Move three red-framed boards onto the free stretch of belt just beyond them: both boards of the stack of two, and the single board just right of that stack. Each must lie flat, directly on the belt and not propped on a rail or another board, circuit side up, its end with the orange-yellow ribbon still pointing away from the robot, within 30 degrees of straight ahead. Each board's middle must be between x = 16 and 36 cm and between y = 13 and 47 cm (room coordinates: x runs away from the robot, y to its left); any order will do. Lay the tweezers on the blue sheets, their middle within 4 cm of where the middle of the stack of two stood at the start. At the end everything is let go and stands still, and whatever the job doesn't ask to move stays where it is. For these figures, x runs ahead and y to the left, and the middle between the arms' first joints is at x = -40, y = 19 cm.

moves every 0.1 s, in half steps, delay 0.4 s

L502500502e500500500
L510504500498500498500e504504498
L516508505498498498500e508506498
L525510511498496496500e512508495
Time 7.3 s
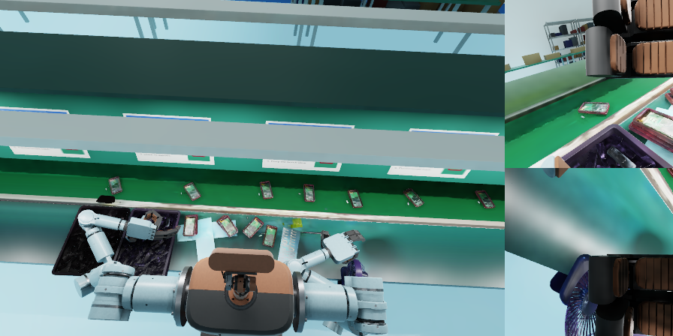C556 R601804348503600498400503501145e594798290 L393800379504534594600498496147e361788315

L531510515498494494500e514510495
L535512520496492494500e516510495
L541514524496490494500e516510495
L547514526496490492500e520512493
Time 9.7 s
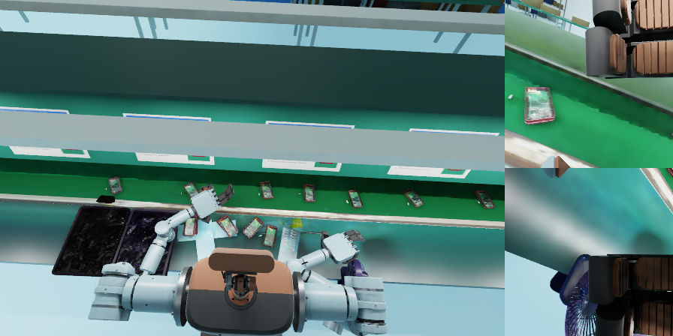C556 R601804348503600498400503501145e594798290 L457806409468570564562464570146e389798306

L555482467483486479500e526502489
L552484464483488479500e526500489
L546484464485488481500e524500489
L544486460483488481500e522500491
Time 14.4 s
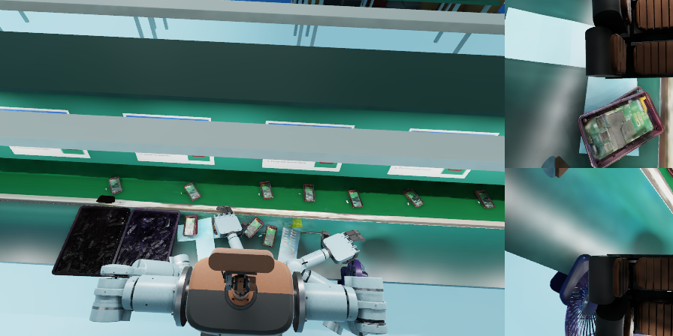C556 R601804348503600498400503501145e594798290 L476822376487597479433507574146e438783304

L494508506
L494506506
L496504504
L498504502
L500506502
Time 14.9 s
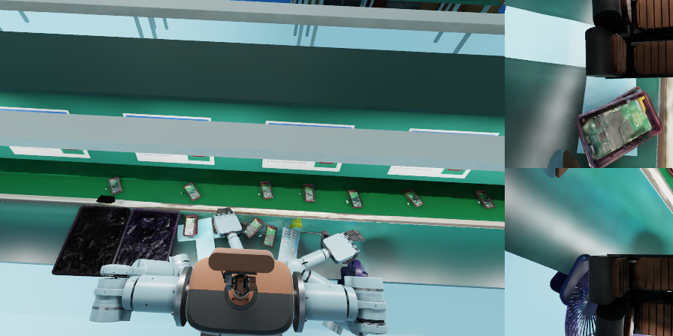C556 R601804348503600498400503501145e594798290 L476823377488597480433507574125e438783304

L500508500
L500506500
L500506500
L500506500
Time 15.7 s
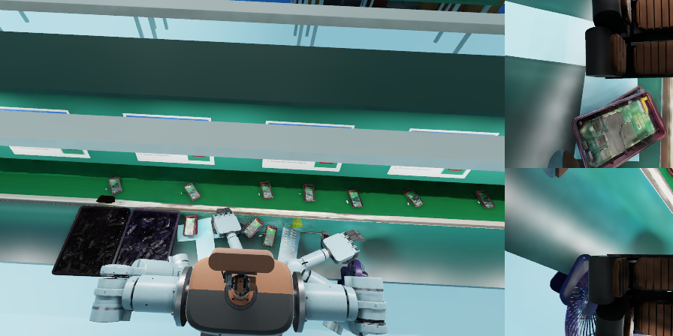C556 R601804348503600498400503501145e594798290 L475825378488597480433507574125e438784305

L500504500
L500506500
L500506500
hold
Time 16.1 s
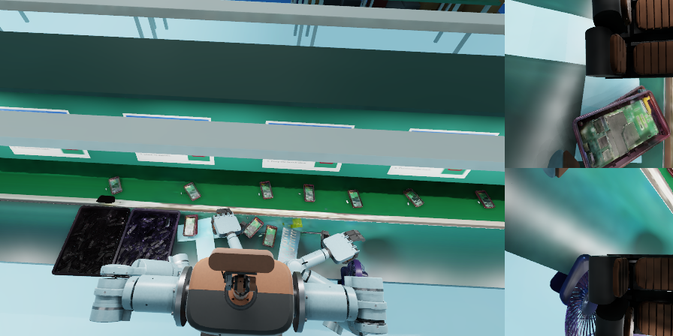C556 R601804348503600498400503501145e594798290 L475826378487597480433507574125e438784305

L500504500
hold
hold
hold
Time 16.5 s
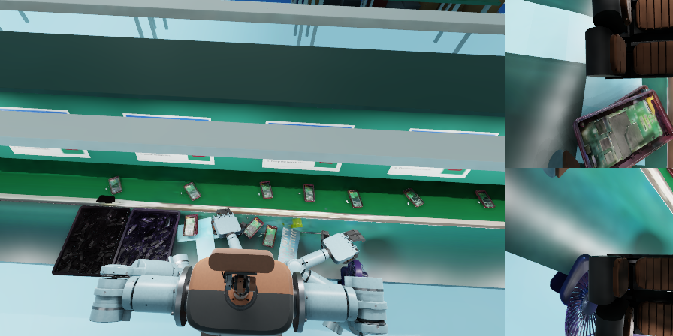C556 R601804348503600498400503501145e594798290 L475827378487597479433507574125e438784305

hold
hold
L500500500500500500471
L500500500500500500471
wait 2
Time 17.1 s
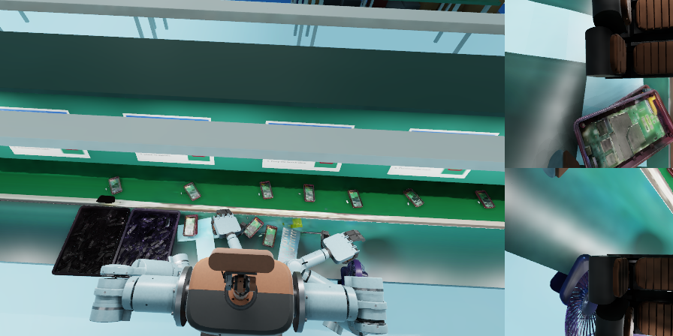C556 R601804348503600498400503501145e594798290 L475828378487597479433507574125e438784305

hold
hold
L500488500
L500476500
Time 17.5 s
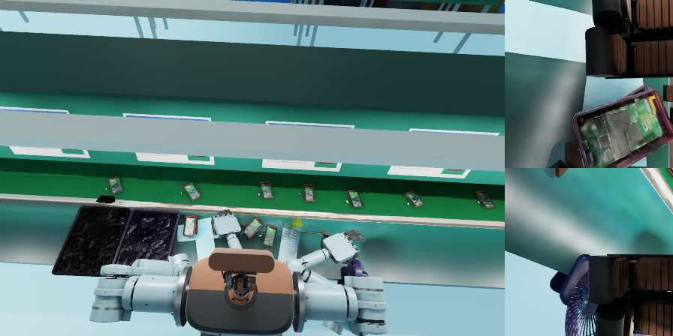C556 R601804348503600498400503501145e594798290 L475828378487597479433507574106e438784305

L500472500
L500472500
L502482500
L502494500
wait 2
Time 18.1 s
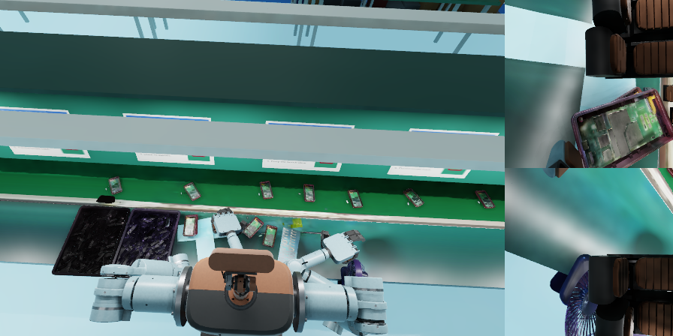C556 R601804348503600498400503501145e594798290 L475822378487597479434507574106e438784305

hold
L500498506502500498500e500500500
L505494520506502498500e498500504
L510490538510506498500e498500508
L513484555512510497500e497500512
L515480569516512495500e495500516
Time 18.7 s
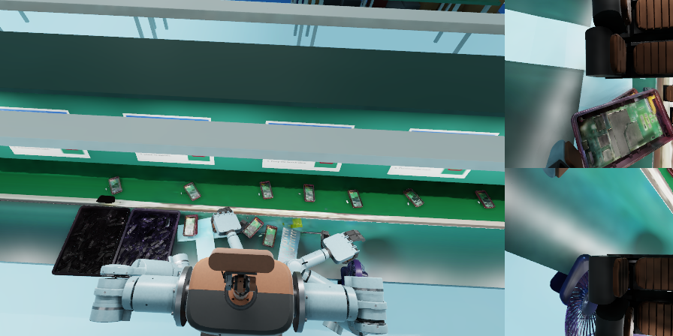C556 R601804348503600498400503501145e594798290 L475821378488597480433507574106e438784305

L520478577518516495500e495500518
L520478581516520499500e495498520
L520480585516522501500e495496524
L520484583514522501500e493496528
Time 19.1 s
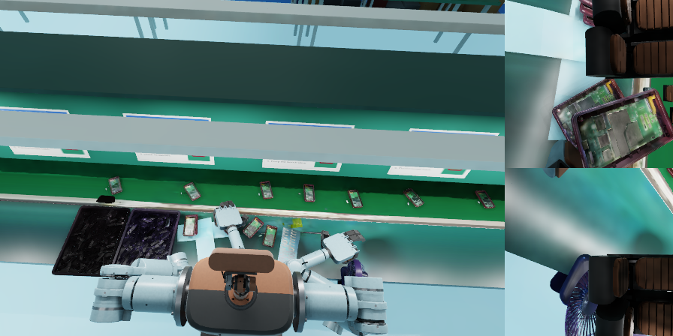C556 R601804348503600498400503501145e594798290 L479817390491599491439502579106e437783307

L518492577508524504500e493494528
L513502573504526506500e491494528
L507514566500524508500e491494530
L501524558494522510500e492492532
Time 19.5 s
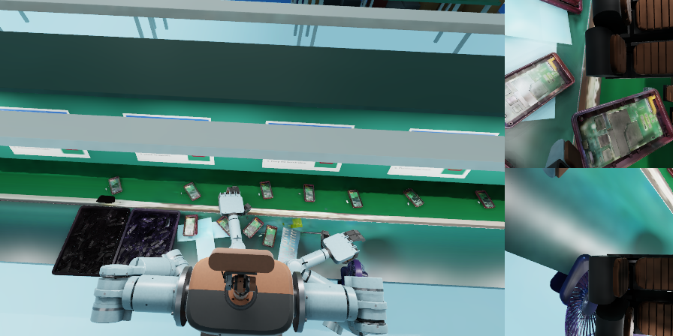C556 R601804348503600498400503501145e594798290 L485813408491600505454492588106e436783312

L498532548490522508500e489492531
L492538540488520509500e489494529
L483542531486516511500e491494526
L479542521484514509500e491494522
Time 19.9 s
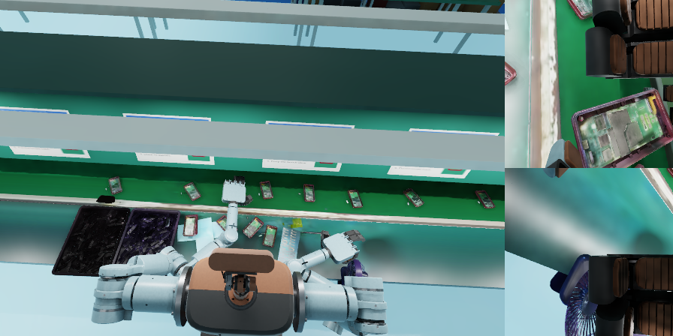C556 R601804348503600498400503501145e594798290 L488815423487599507473490596106e434781319

L479540515484510507500e491494520
L480534511486508505500e493494518
L486524507490506502500e495496512
L488514503494502504500e498498506
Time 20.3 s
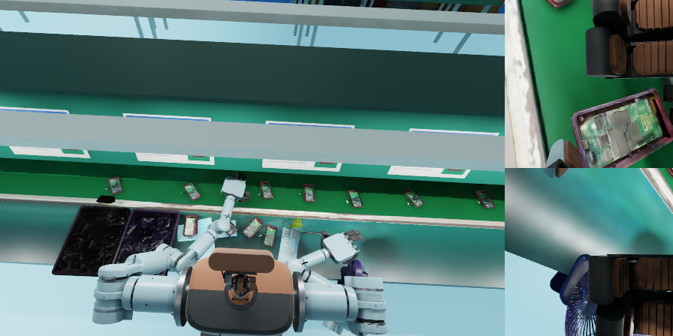C556 R601804348503600498400503501145e594798290 L486825429482598498487500599106e432780324

L494504502e500498502
hold
hold
hold
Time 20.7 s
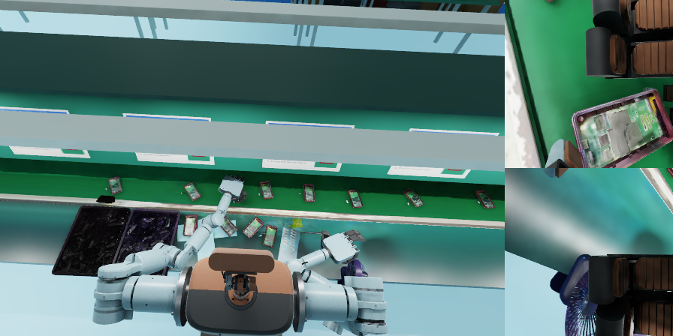C556 R601804348503600498400503501145e594798290 L482830431478597492491507599106e430779327

hold
L500504500
L500508500
L500508500
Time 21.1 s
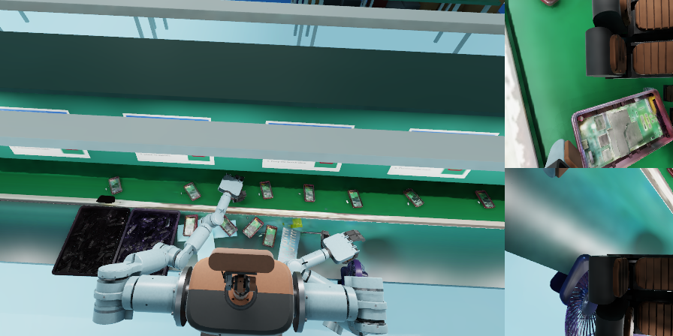C556 R601804348503600498400503501145e594798290 L482830431478597491491507599106e430779328

L500506500
L500506500
L498506500
L498506500
L500504500
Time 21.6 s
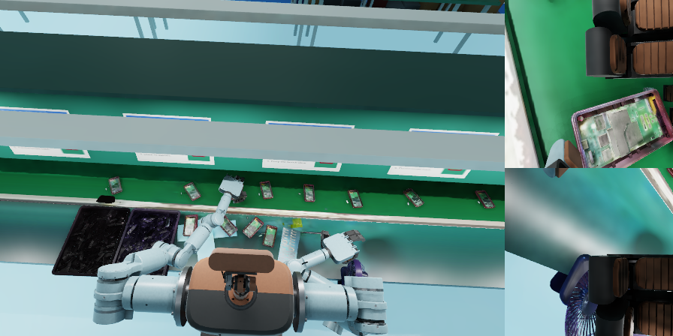C556 R601804348503600498400503501145e594798290 L482832431479597491492508599106e430778328

L500504500
L500504500
L498504502
L500506500
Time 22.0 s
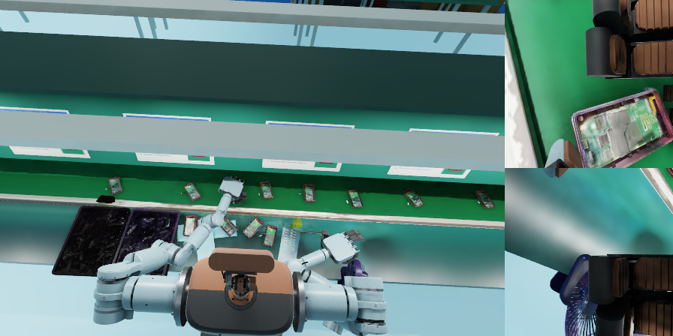C556 R601804348503600498400503501145e594798290 L482833431479597491492508599106e429778329

L500504500
L500504500
L498504500
L498504500
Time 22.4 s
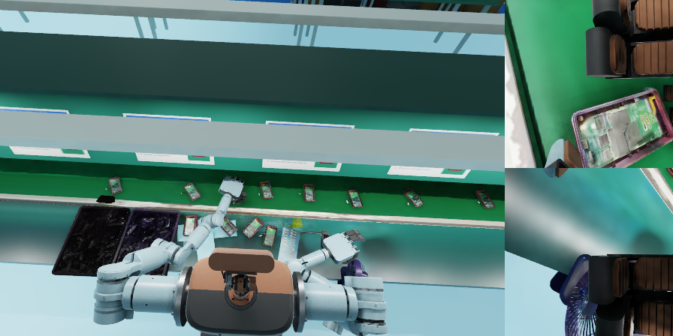C556 R601804348503600498400503501145e594798290 L482834431479597491492508599106e429778330

L500504502
hold
hold
hold
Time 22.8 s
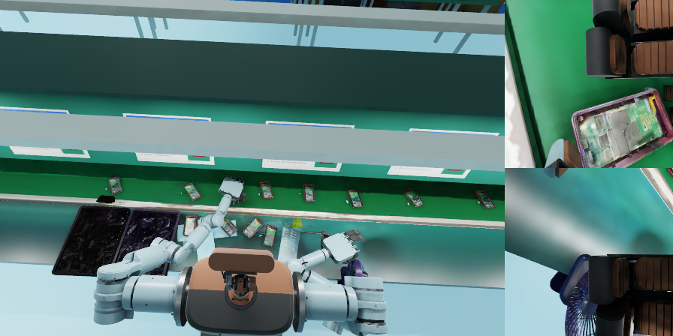C556 R601804348503600498400503501145e594798290 L482835431479597490492508599106e429777331

hold
L500500500500500500524
L500500500500500500524
L500500498500500500507
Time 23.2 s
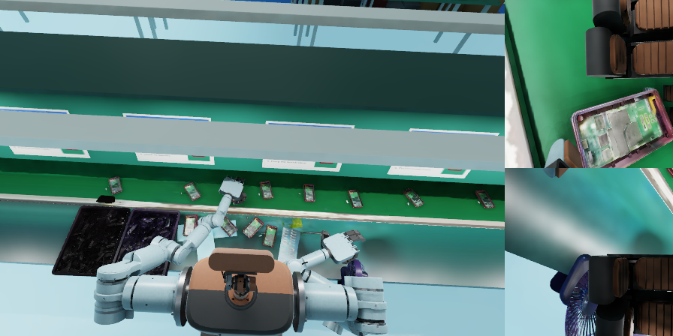C556 R601804348503600498400503501145e594798290 L482835431479597490492508599106e429777331

hold
hold
hold
L500488500
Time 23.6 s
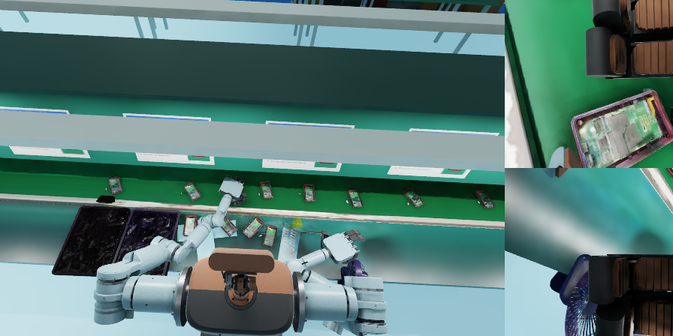C556 R601804348503600498400503501145e594798290 L482835431478597491492507599116e429777331

L500476500
L500474500
L502474500
L502482498
L502494498
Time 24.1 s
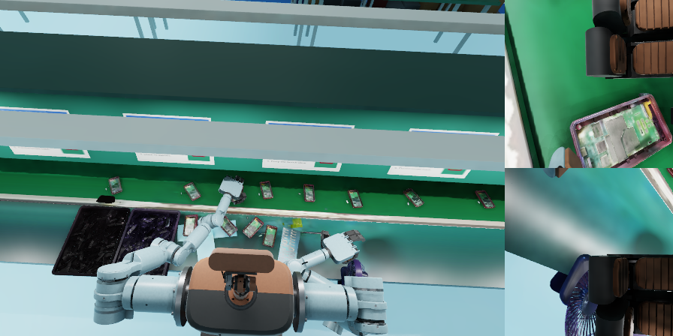C556 R601804348503600498400503501145e594798290 L481832431477597492492507599116e429778329

hold
hold
hold
L500498498e500502496
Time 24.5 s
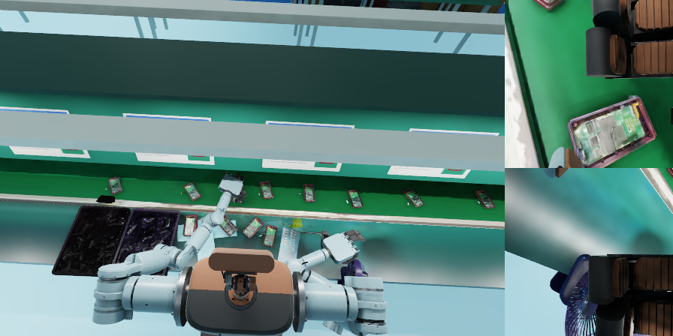C556 R601804348503600498400503501145e594798290 L482829431477597491492507599116e431779327

L504494496504496498500e502504490
L510488490508492496500e505508484
L513484481510490496500e507510476
L515482473512488493500e509512470
L510480465512484491500e508514464
L508482456510482492500e510514459
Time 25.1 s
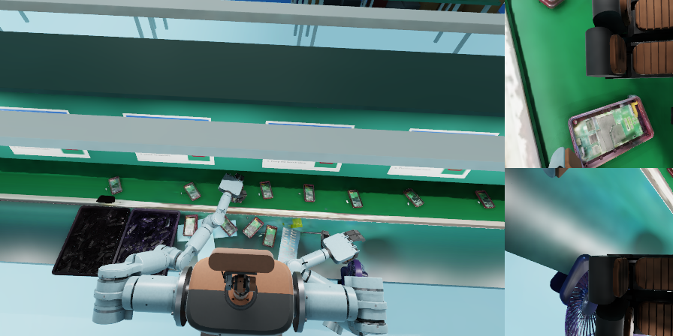C556 R601804348503600498400503501145e594798290 L483827430479598493488504599116e432780324

L503484446510478492500e512512455
L497488438506474490500e512510455
L491494430502474490500e510510455
L486500423498472492500e510508453
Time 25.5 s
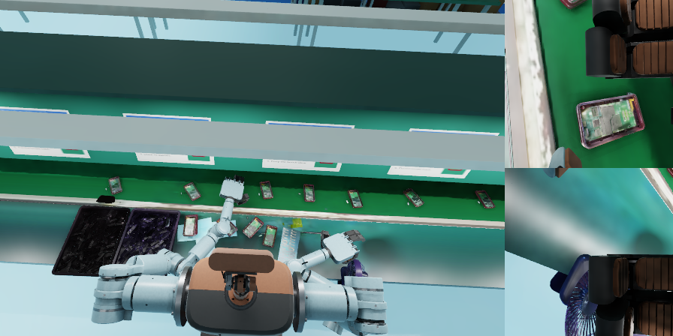C556 R601804348503600498400503501145e594798290 L485823423485599501476496597116e434782317

L482506415494472494500e512504455
L480510413490474494500e508504456
L478514413488474495500e508502460
L480516417488476495500e506500464
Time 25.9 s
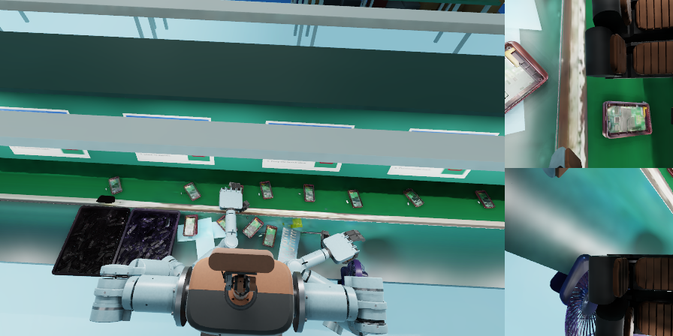C556 R601804348503600498400503501145e594798290 L482821409491600501456495589116e436785308

L482516425486482497500e505500470
L485514435486486499500e505500476
L490510450490488500500e505498484
L495506470494494500500e504498492
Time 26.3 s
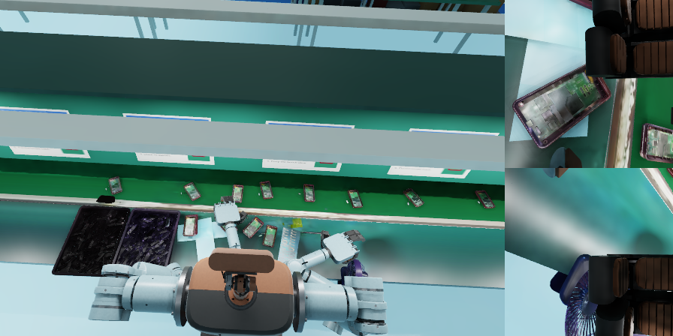C556 R601804348503600498400503501145e594798290 L477823390496600492438503579116e438785300

L499502488e500500496
L500502496
hold
hold
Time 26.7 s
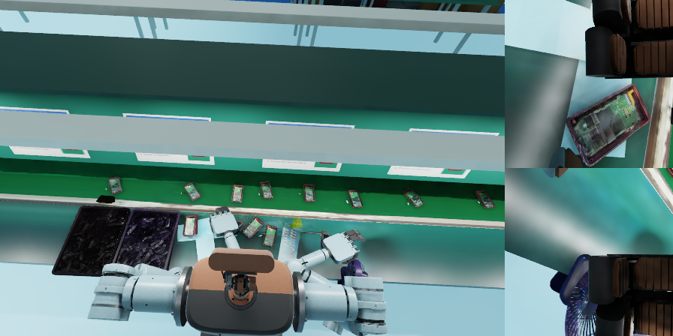C556 R601804348503600498400503501145e594798290 L474825380497599485432509573116e439785295

hold
L498508500498498500509
L496510502498498500509
L496510502500498500505
L496510500
L496508500
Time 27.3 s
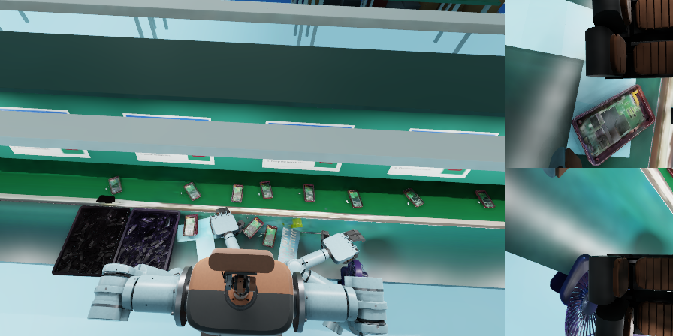C556 R601804348503600498400503501145e594798290 L474826379498599485432510572120e439785295

L498508500
L500508500
L500508500e495500514
L498506500e495502514
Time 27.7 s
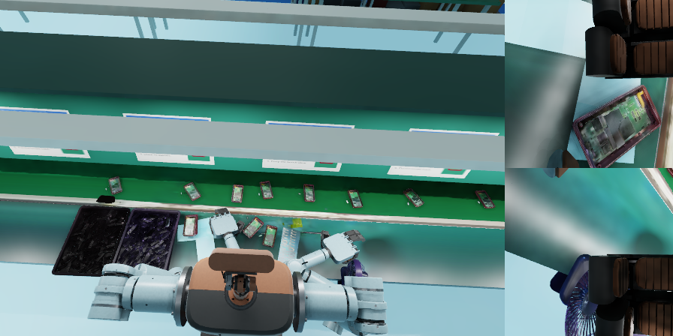C556 R601804348503600498400503501145e594798290 L474827380498599485431510572124e439785296

L500504502
L500506498
L500504498
L500506500
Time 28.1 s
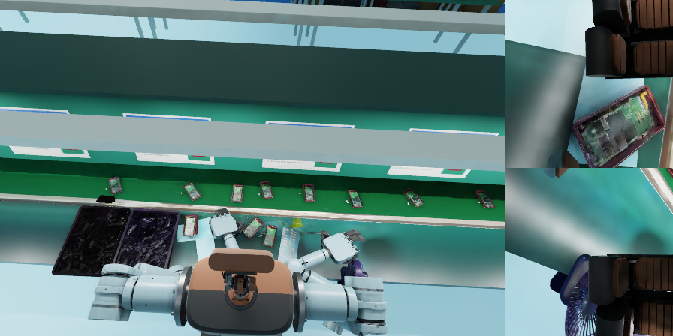C556 R601804348503600498400503501145e594798290 L474829380499599484431511571124e438785297

L500506500
L500504500
L500504500
L498506498
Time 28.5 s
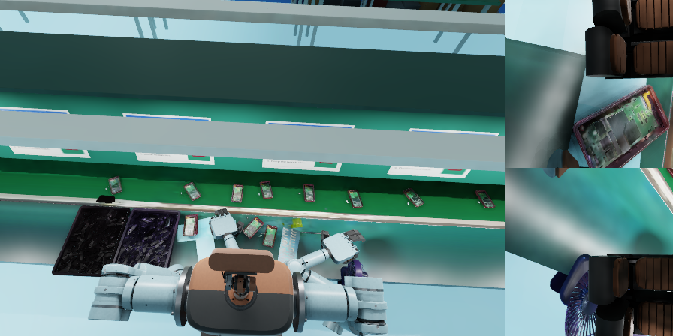C556 R601804348503600498400503501145e594798290 L474830380499599484431510572124e438785298

L498506498
L500506500e497498512
L500506500e497498514
hold
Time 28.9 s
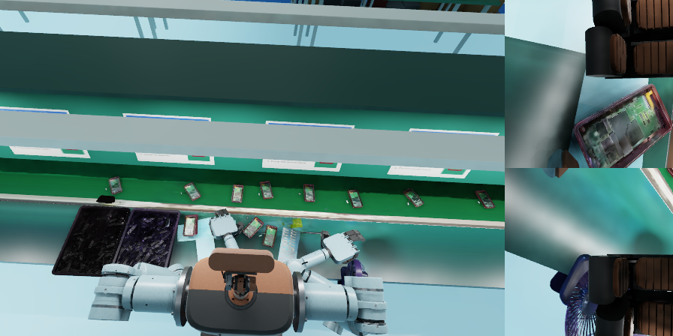C556 R601804348503600498400503501145e594798290 L474831380499599484431510572124e438785298

hold
hold
hold
L500500498498500500472
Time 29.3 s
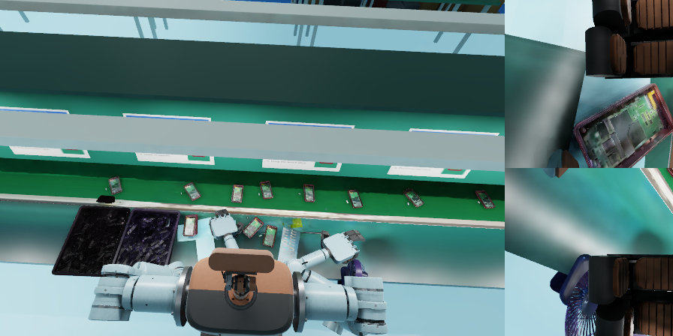C556 R601804348503600498400503501145e594798290 L474832380498599485431510572124e437785300

L500500500500500500472
hold
hold
hold
hold
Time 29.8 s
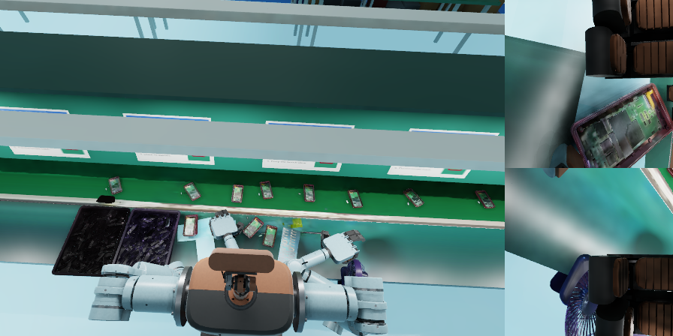C556 R601804348503600498400503501145e594798290 L474832380499599484431510572107e437785300

L500488500
L500476500
L502472500
L502472500
L500480500
L500494500
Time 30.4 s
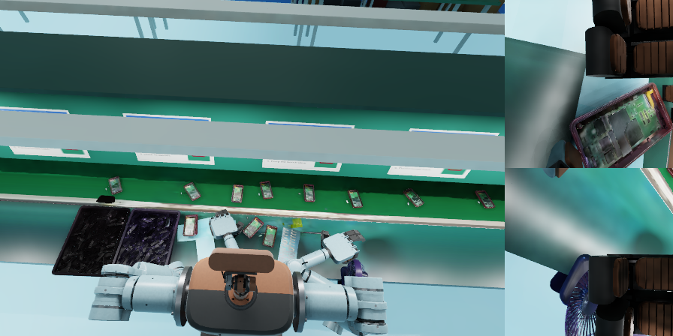C556 R601804348503600498400503501145e594798290 L473829380498599484431510572107e437785299

hold
hold
hold
L502498504e500500502
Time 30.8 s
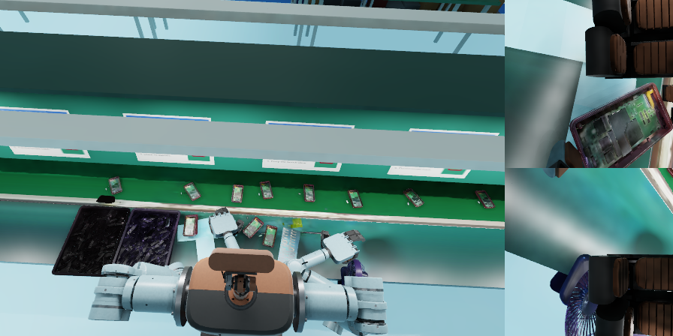C556 R601804348503600498400503501145e594798290 L473825380498599485431510572107e437786299

L505496516504504498500e498500504
L510490534510508496500e494504506
L512486547514510495500e492504510
L515482555516514495500e489506515
L517478563518518493500e485508517
L519476571518520493500e483508519
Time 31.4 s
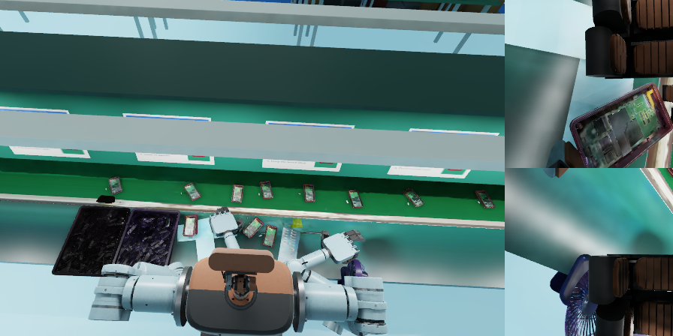C556 R601804348503600498400503501145e594798290 L475825383500599488433509574107e436786300

L519476573518522497500e483506523
L519476571518526497500e479508525
L515482567514526499500e475508525
L511486564510526502500e477506527
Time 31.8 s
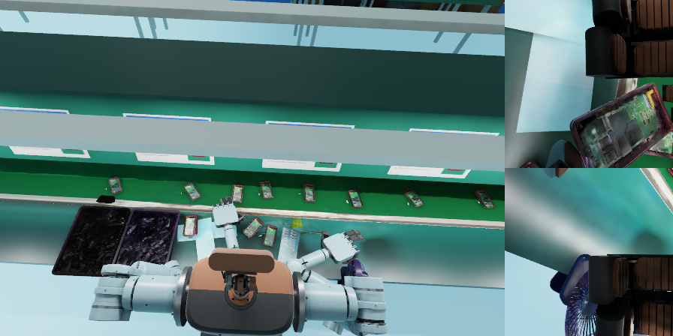C556 R601804348503600498400503501145e594798290 L479820397504600501444502583107e433787303

L507494560508528506500e473506529
L499504554504526508500e473504529
L488512549498524510500e473504529
L478520545494522510500e473502529
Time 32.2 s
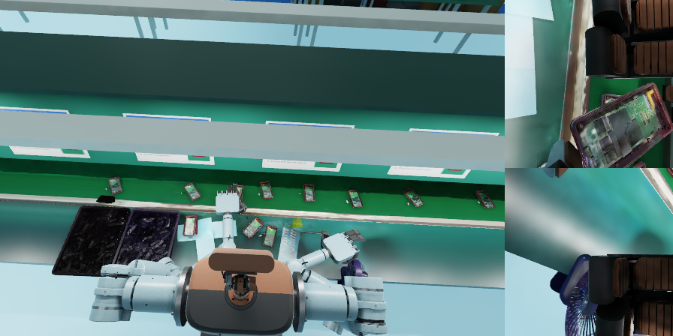C556 R601804348503600498400503501145e594798290 L484815412508599510463493593106e429789309

L468526540493518512500e473500529
L460532534489514515500e475500527
L453536530485510513500e477498527
L447534527487506513500e477498523
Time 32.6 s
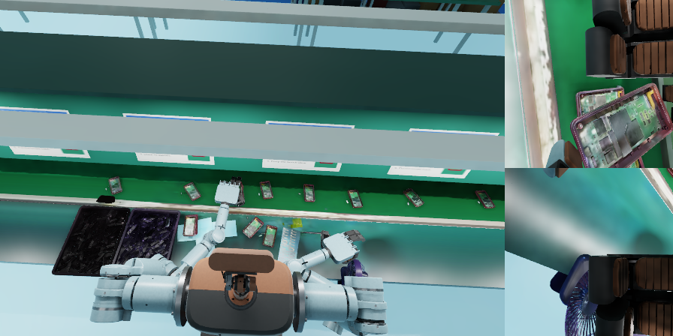C556 R601804348503600498400503501145e594798290 L483818423504600509483492598106e423789315

L449530520486504511500e479498519
L449526516486502511500e483498517
L457520512488500507500e487498513
L468516507492500504500e490498510
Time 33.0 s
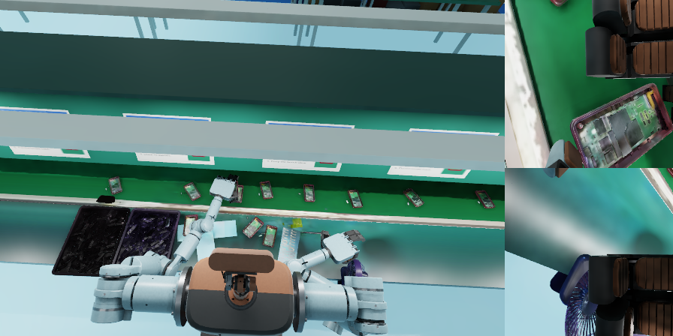C556 R601804348503600498400503501145e594798290 L474825429495600498492501600106e418789320

L482510505496500502500e492500506
L494502502e496500504
hold
hold
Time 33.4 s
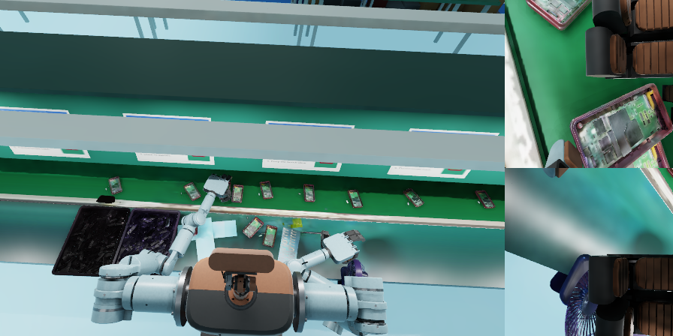C556 R601804348503600498400503501145e594798290 L465830432489599490493509599106e415789323

hold
hold
L500504500
L500508500
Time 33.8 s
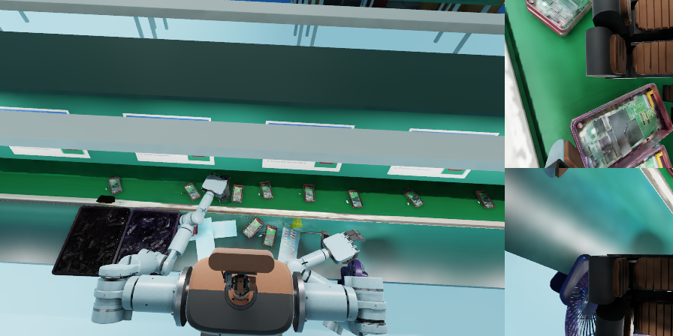C556 R601804348503600498400503501145e594798290 L464830432489599490493510599106e414789324

L500508500
L500506500
L500506500
L500506502
L500504502
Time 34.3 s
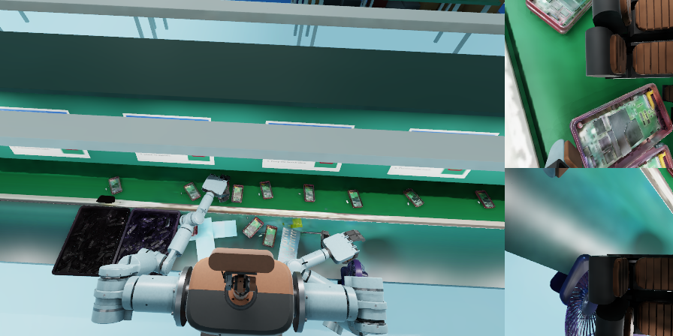C556 R601804348503600498400503501145e594798290 L464832432488599489493510599106e414789325

L498504500
L498504500
L500504500
L500504500
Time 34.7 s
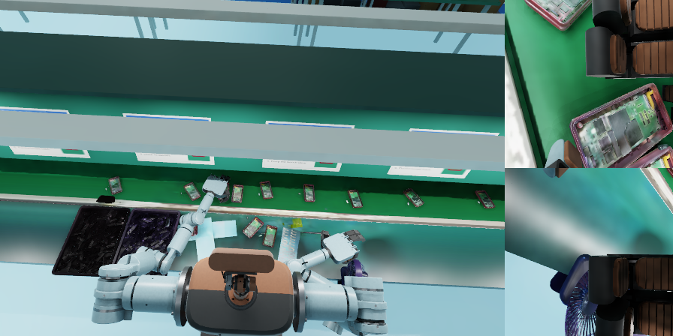C556 R601804348503600498400503501145e594798290 L464833432488599489493510599106e413788325

L500504500
L500504500
L500504500
L500504500
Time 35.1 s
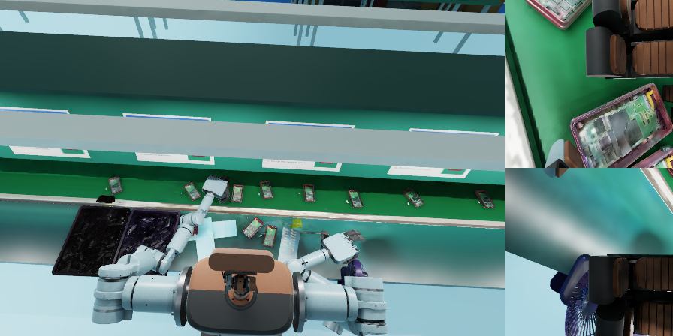C556 R601804348503600498400503501145e594798290 L464834432488599489493510599106e412788326

L500504500
L500504502
hold
hold
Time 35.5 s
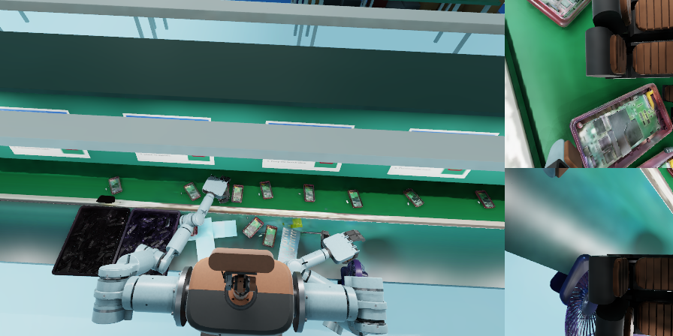C556 R601804348503600498400503501145e594798290 L464835432488599489493510599106e411788327

hold
hold
L500500500500500500523
L500500500500500500523
